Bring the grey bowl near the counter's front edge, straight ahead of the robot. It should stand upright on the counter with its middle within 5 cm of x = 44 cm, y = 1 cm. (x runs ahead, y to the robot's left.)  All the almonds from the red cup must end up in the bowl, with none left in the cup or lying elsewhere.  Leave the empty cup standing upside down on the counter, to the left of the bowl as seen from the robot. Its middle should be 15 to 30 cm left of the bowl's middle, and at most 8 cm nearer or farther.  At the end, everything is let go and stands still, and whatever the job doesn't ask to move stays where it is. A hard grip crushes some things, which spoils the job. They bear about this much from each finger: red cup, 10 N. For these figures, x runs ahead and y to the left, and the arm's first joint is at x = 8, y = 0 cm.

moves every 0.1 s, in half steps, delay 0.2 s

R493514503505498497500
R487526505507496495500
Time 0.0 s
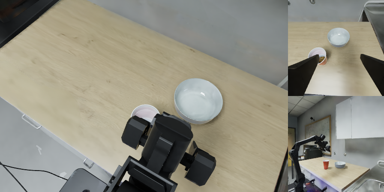C561 R521623289535566566587502452086

R470560514516490491500
R457580517525486487500
R450600522532482485500
R448604521535482483500
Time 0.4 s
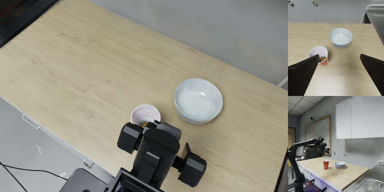C561 R517631290535559573590502456086

R450610520536484486500
R452608520536484486500
R459606519536486488500
R463602518536488488500
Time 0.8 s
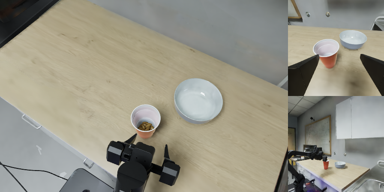C561 R507653294530537588594501467086

R474586515531492491500
R483570511525494491500
R492544506516496493500
R497530503509498496500
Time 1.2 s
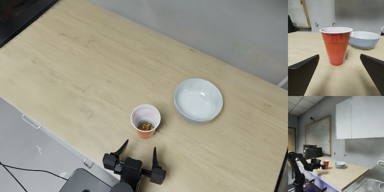C561 R500672297525514596597501474086

R499514504
R498506502
hold
hold
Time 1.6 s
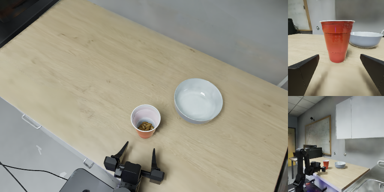C561 R500677298525507597597500475086

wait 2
R502500511
R504504519502500500500
R509506541504500499500
R514508556506500499500
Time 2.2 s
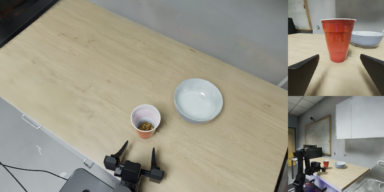C561 R500678299525508597597500475086

R515506563506498499500
R515506561504500499500
R513506550
R510504539502500498500
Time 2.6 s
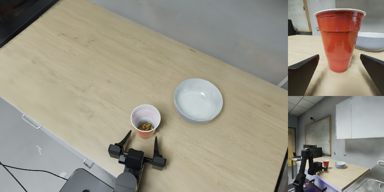C561 R502679310525504597597500475086

R507504524
R504500517
R503500507502500500482
R502500502502500500482
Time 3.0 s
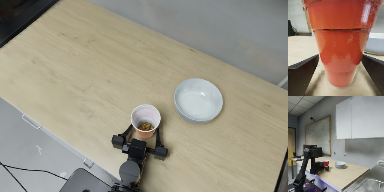C561 R504680317525502597597500475086

R500500500500500500493
hold
hold
hold
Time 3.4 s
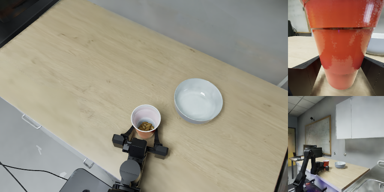C561 R504680318525502597597500475071

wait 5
R500482500501500504500
R500462502504500509500
R505442532509498531500
R509428561513498552500
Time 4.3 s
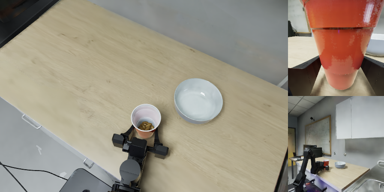C561 R504678318525502597597501475071

R513440589518496564500
R514464604518496568500
R516476604517496563500
R515478596515498559500
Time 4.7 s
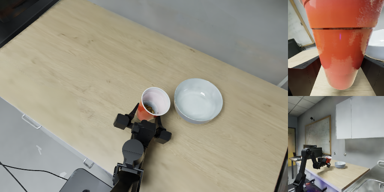C561 R507667331524501597590537477071

R509486568511498541500
R509488543508498528500
R504498519503500513500
R503500507
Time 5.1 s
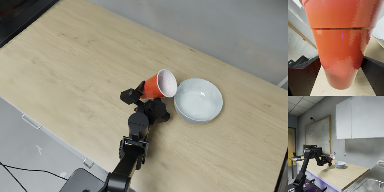C561 R509664348523501597571568483071

hold
hold
hold
hold
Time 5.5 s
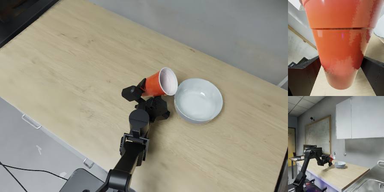C561 R509664350523501597568571483071

hold
R504498501502500509500
R510494500505500515500
R520488500509502535500
R529484500513504550500
R533482499515504559500
R535482500517506559500
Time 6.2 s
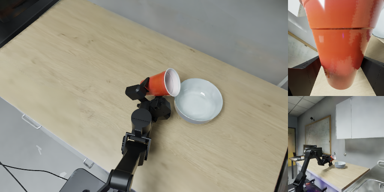C561 R512663350525501597556582485071

R531482499515504553500
R529482498515504544500
R526484496514504540500
R526484496512504538500
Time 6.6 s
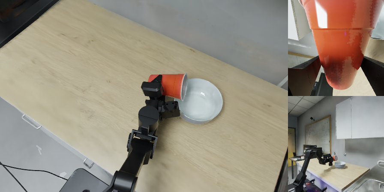C561 R519660350529501596520598493071

R525484497512504536500
R525484497512504536500
R526486496512504536500
R524486495512504536500
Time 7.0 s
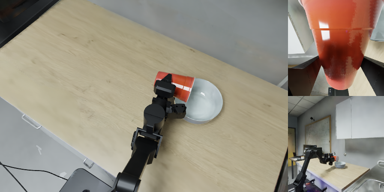C561 R524657349532501595494600501071

R526488496512504536500
R524484495514504536500
R528486492516504538500
R531482491518504539500
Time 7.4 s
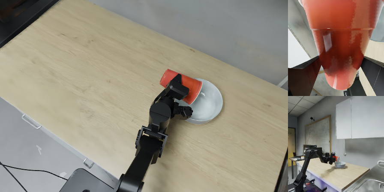C561 R529654348536502593470595510071

R535480489519506543500
R535476489519506545500
R529482490515504534500
R520488492509504523500
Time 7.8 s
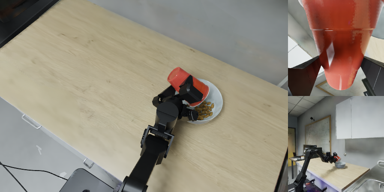C561 R536651347540501592445581523071

R509496496504502509500
hold
hold
hold
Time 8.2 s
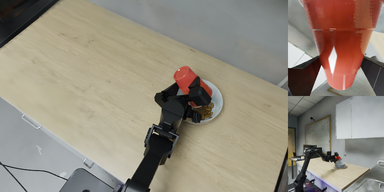C561 R539649346542501591435571529071

hold
R488490497501498506500
R479476493503496513500
R443472481507490524500
R412476470511484535500
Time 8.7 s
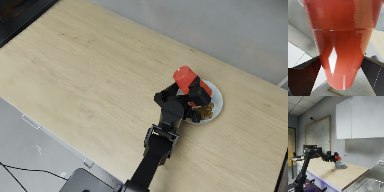C561 R538647345542502591434569529071

R387500464510478539500
R379520463508474539500
R380530461504476538500
R380530461504476538500
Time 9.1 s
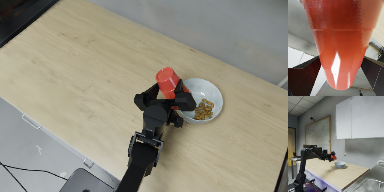C561 R520644339531505595417550524071

R378528460504476538500
R378530460502476537500
R383538463498478534500
R391546465499480533500
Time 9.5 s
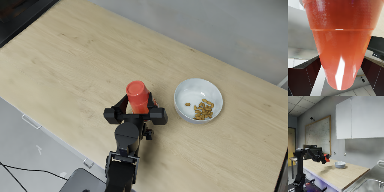C561 R496650331513508599404526510071

R416556473498486526500
R437562480498488520500
R467560491497494512500
R484556496499498506500
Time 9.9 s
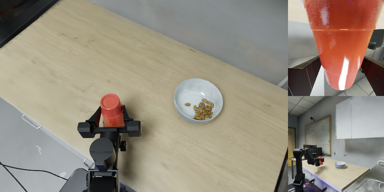C561 R476659324499510599400505498071

R498538500
R500526500
R500510500
hold
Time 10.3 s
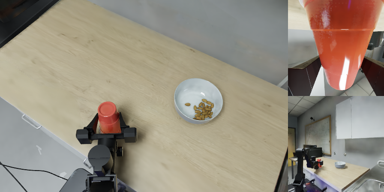C561 R473668323497511599400502497071

hold
hold
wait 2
R500500500500498500515
R502500500500500500515
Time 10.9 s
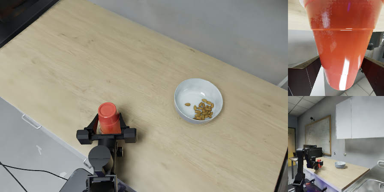C561 R473669323497510599400502497071

R500500500500500500508
hold
hold
hold
